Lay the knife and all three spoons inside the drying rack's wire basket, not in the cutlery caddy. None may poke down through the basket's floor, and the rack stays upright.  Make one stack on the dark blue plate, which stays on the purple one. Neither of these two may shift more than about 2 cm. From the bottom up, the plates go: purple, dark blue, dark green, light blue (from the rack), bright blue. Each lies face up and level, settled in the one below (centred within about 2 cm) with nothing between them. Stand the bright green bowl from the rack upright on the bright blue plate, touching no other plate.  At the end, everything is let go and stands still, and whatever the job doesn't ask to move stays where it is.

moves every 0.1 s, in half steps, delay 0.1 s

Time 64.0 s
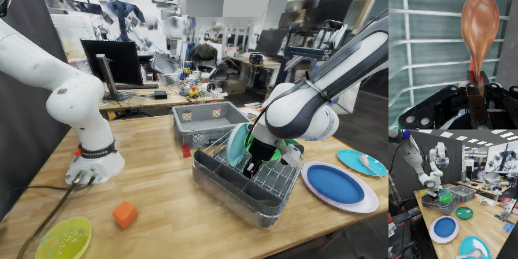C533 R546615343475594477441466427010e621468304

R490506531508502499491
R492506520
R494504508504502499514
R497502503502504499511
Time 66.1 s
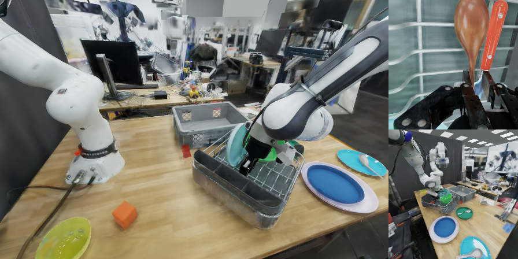C533 R544616348475595481440470426020e619470305

R501498497
hold
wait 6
R500472500
R500448500
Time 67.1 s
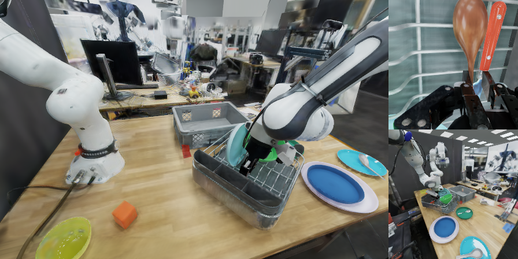C533 R544616348475595481440470426020e620469305

R500406500
R502372499
R505350496499508496500
R506340494501514496500
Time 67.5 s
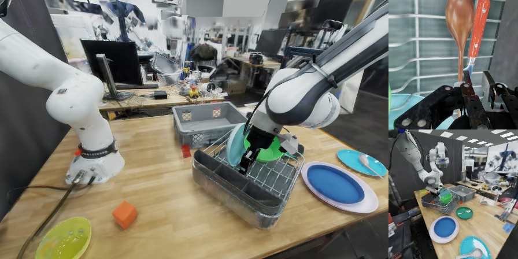C533 R543603349475595481442469425020e623463300

R523364505500520494500
R538392517501524491500
R555438536499528492500
R569472552499528490500
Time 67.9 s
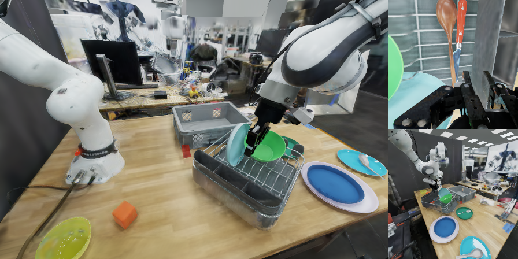C533 R546582351476596484435472429020e628453289

R572494560499526490500
R571504564499524492500
R567504565499524492500
R561502565499524492500
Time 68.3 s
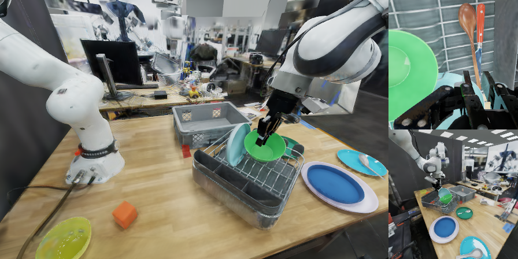C533 R558580359478597487426475438020e631451288

R559500566499524492500
R558498569500522494500
R555498572500522494500
R557498573500522494500
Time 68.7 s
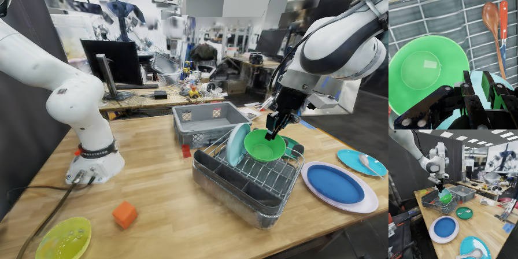C533 R569580368481598489419478446020e633451289

R556500576500522494500
R554504576500522494500
R553508579500522494500
R554512581497524492500
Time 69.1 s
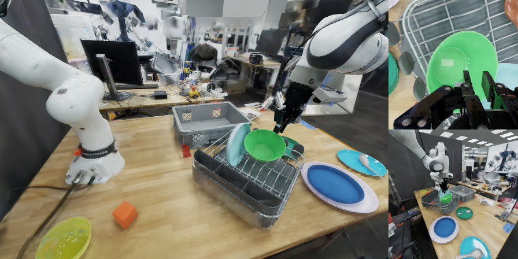C533 R580579377483598492413482454020e635451290

R551514580497524492500
R552520581497524492500
R552526583500524494500
R552530581500524494500
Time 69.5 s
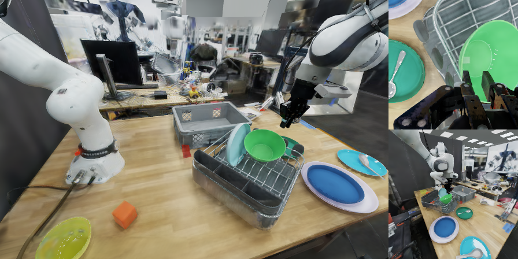C533 R591579386486599494408485464020e637453294

R551542580499524492504
R549550578499524492505
R546556577499524492500
R542566577499524492500
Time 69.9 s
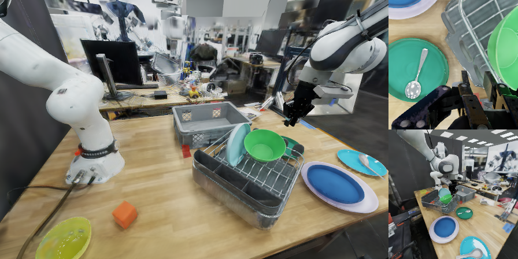C533 R600582394489599496404488474025e637456298

R541574575501524491500
R536578572502524493500
R533586571504524492500
R531592570504524492500
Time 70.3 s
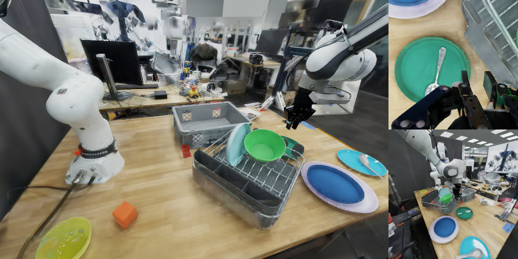C533 R609591401492600495401492486025e637462306

R528594569504522492500
R526594567506520492500
R522590564506520492500
R519580559506518492500
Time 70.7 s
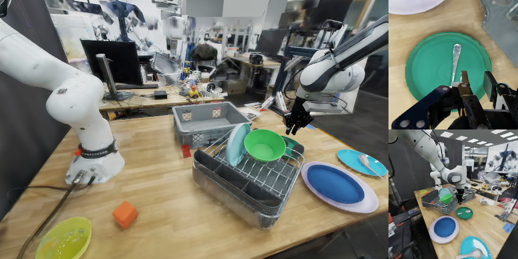C533 R615601406495600496400495496025e636469312

R512568553506516494500
R506554549506512494500
R504546543504510494500
R501540540505508496500
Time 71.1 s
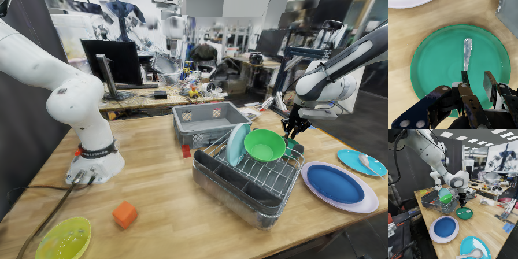C533 R619611410497600496400497504025e636476317

R502536537505506496500
R501536534505506496500
R500534532505506496500
R500534532505506496500
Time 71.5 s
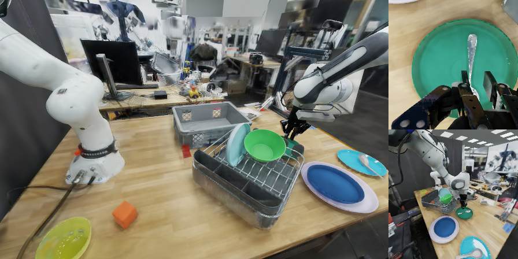C533 R620614412498600496400498506025e636479319

R500534532505506496500
R498530530505506496500
R497526529505504496500
R495522527505504496500
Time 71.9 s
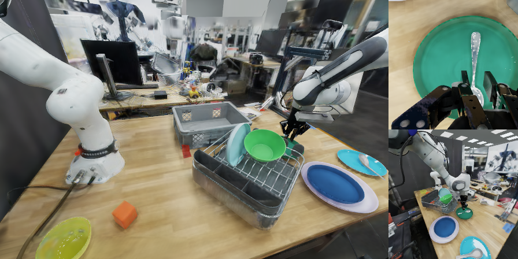C533 R621616413498600496400499508025e636481320

R494520525505502496500
R493518524505502496500
R493518522505502496500
R494516519505502496500
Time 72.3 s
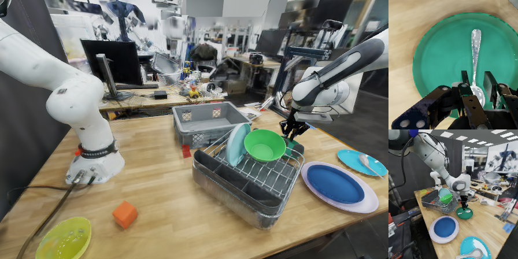C533 R621617415499600497400499509025e635483320

R494512513
R496506508
hold
R503498501
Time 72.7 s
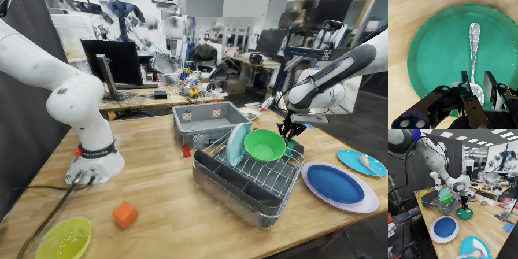C533 R620619417500600499400500509025e633485321

R504496499
R503496497
R501498496
R501498496
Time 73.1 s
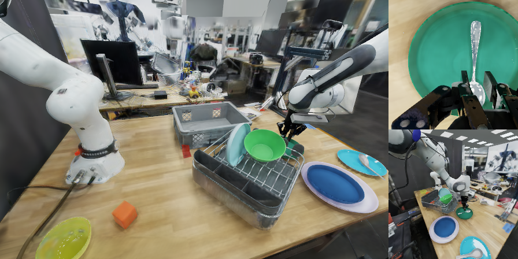C533 R620619417501600499400501510025e633485321

R501498496
R501498496
R501498496
R501498496
R501498496
R501498496
R501498496
R500498494
R499498496
R499496496
R497496497
R497496497
R497498499
hold
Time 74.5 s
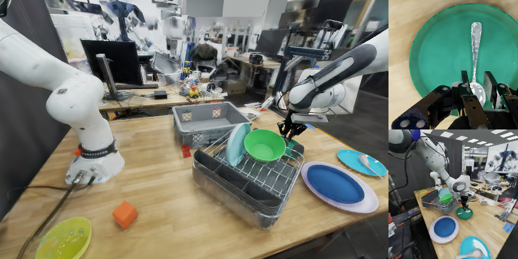C533 R621619417501600499400501510025e633485321

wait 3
R500506500
R497512499500498500500
R496516499
R496520501501496502500
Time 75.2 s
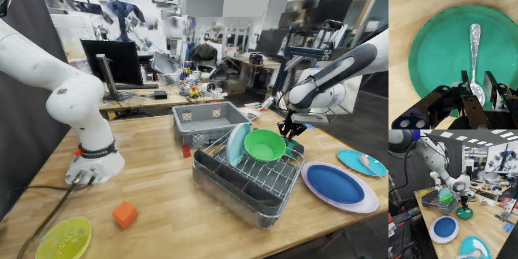C533 R620619416500600499400500510025e634485321

R496524506
R498526507
R499530509
R497532510502494499500
